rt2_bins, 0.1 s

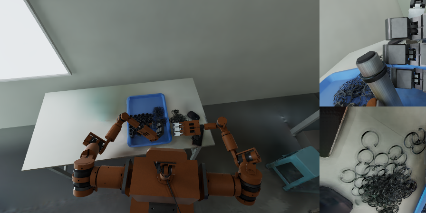R 479 -192 40, 29 -28 -92, -73 -68 -2, 103, tips -129 -37 144, -211 -152 118, -188 -184 116, -160 -209 103. L 540 106 66, 98 -18 -11, -15 -97 20, 25, tips -135 63 126, -131 103 123, -96 118 121, -72 142 109. Camera -166 12 1399, 56 4 -83, 6 -100 0

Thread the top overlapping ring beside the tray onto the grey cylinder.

0 128 128 128 128 128 128 26 128 128 128 128 128 128 128 128 128 128 128 128 128 128 128 128 128 128 204 128 128 128 128 128 128 128 128 128 128 128 128
